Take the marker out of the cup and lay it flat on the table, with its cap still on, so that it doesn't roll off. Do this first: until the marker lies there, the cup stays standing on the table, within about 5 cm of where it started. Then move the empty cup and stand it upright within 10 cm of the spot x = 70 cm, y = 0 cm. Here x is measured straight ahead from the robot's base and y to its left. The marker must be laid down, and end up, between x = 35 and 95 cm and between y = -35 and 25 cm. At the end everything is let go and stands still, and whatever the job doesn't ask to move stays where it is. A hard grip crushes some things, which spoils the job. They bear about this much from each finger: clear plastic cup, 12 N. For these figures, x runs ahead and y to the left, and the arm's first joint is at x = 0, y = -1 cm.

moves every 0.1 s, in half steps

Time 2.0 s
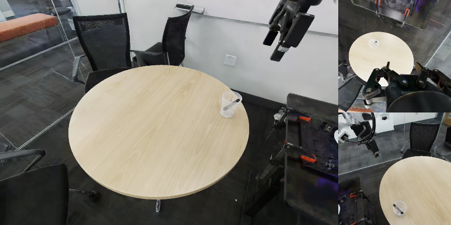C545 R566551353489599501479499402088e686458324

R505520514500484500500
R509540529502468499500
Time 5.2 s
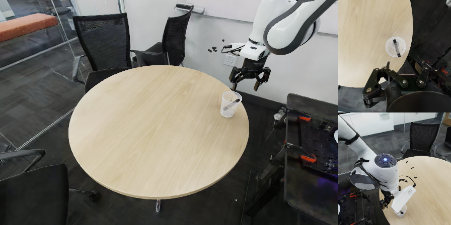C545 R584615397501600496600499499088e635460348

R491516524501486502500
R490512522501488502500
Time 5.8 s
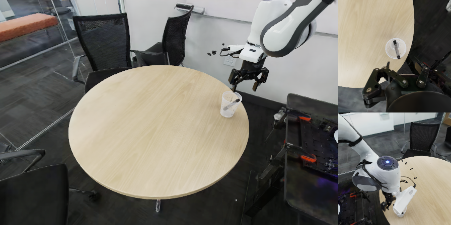C545 R584617398502600496600498505088e633462348

R489498512
R491498511
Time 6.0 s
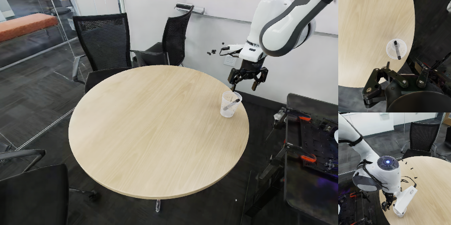C545 R583616399501600496600499505088e633462349

R494500508
R497500503
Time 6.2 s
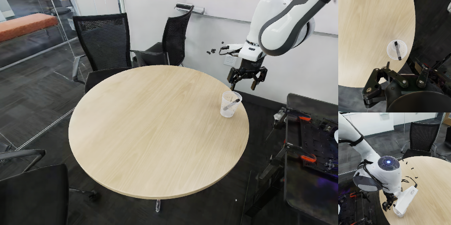C545 R583616400501600497600499505088e632462349

hold
hold
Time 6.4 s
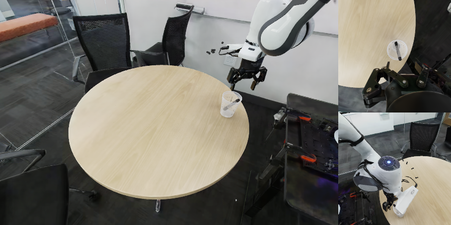C545 R583616400501600497600499506088e632462349

hold
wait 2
R499514498500494500460
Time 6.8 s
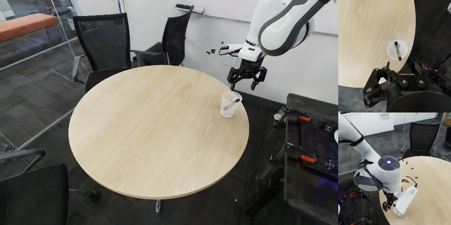C545 R583617400501600497600499506086e632462349

R496530498500488500460
R496544498500482500460
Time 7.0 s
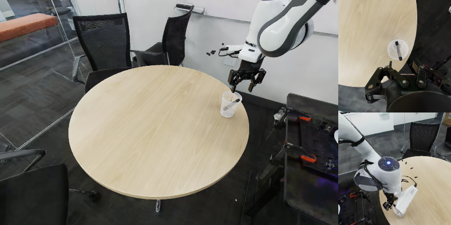C545 R582618399500600496600500509069e631463349

R497552500500480500460
R498554501500486500469
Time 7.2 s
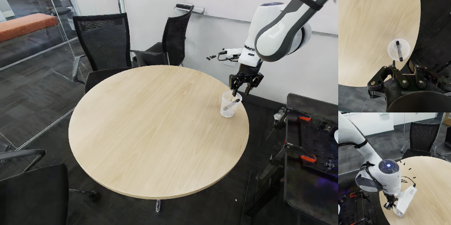C545 R582622399500600496599500514049e628464351

R500550503500492500479e469526538
R498540504502496499489e481522538
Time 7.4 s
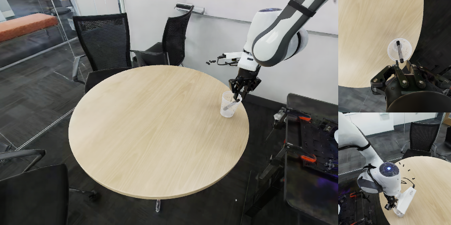C545 R582626398500600496599500516034e625466353

R500530506
R501518507
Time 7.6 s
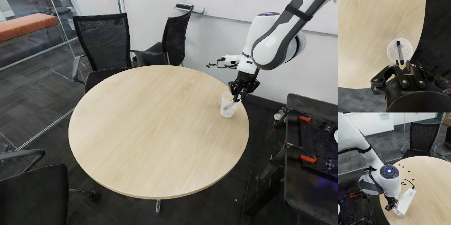C545 R582628399500600496599500516033e624468355

R498510504
R497506503500500500466
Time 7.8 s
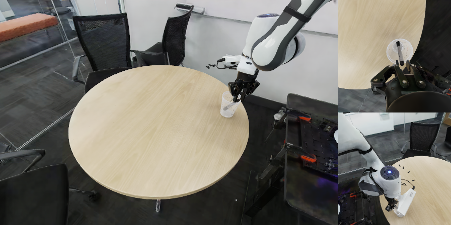C545 R582629399500600496599500516031e624468356

R496502501500500500466e506502513
R497500503502500499470
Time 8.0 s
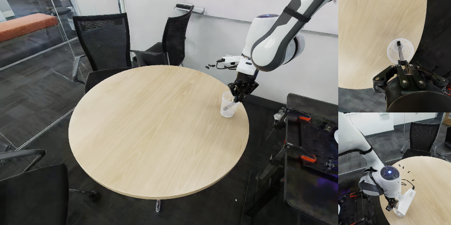C545 R582629399500600496599501517017e624468357

R501500504500500497480
R501500504500502497486
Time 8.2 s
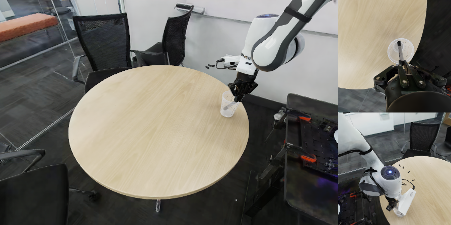C545 R582629399500600497599501517014e624468357

R501500502500502497486
R502500499499500498486
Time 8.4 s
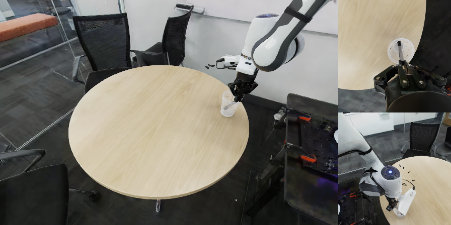C545 R582629399500600497599500516014e624468357

hold
hold
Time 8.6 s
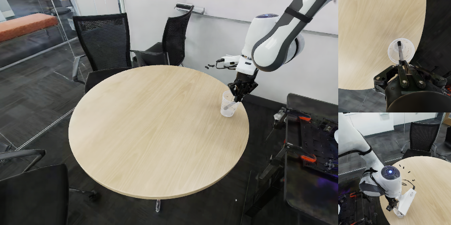C545 R582629399500600497599500517014e624468357

hold
hold
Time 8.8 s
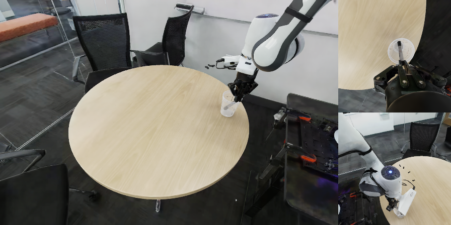C545 R582629399500600497599500517014e624468358

R502492496
R502486493
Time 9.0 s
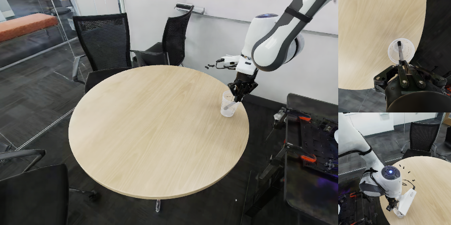C545 R582629399501600496599500517014e624468358

R505464485
R509444476
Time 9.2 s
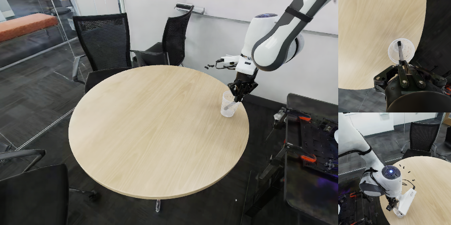C545 R582628399501600496599499517014e625468357

R512404465508500503490
R516372451517500504490e637424420
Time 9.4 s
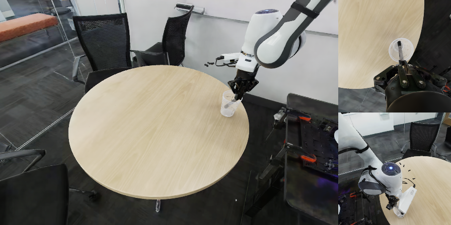C545 R581624399502600499599498517014e629465355

R517344434531500508490
R520372437524502509490
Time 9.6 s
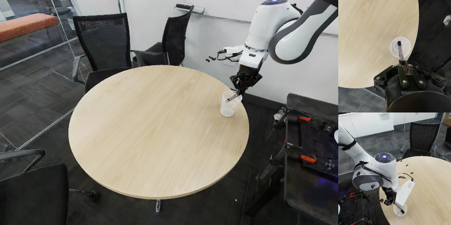C545 R581615397502600506598497518014e637461350

R521364433530502513490e684444413
R522402446521502511490
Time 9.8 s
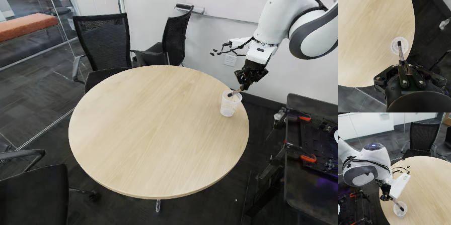C545 R581606394501599514598497517014e646457345

R518434457512502508490
R515466466502502506490
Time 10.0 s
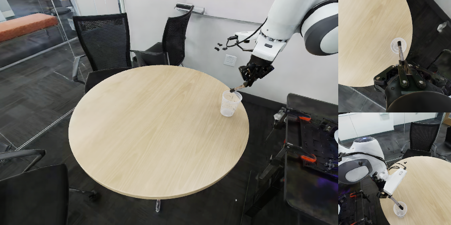C545 R582601392499598518599498516014e653455342

R510484472
R506494476
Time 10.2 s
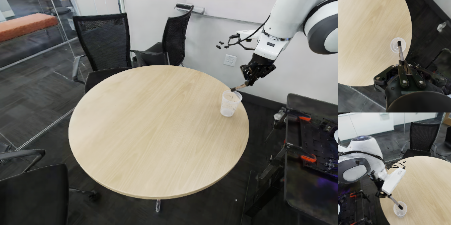C545 R583601392499598518599498516014e655455341

R504496478
R504494480
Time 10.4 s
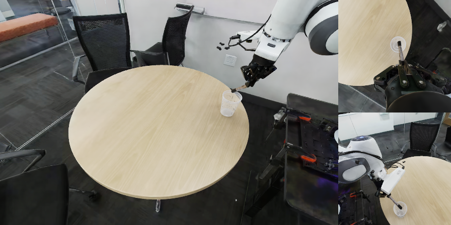C545 R583601390499598517599498516014e655455341

R502494487
R503494495
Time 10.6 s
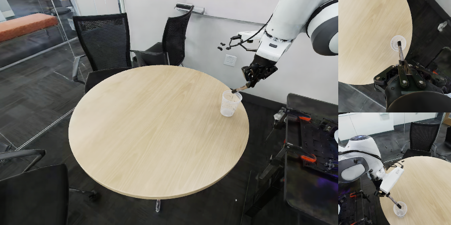C545 R583600389498598517599499516014e656455340

R502496499
hold
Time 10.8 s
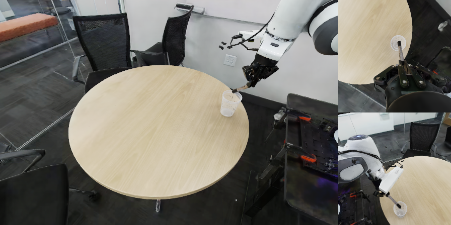C545 R584600389498598517599500516014e657454340

hold
hold
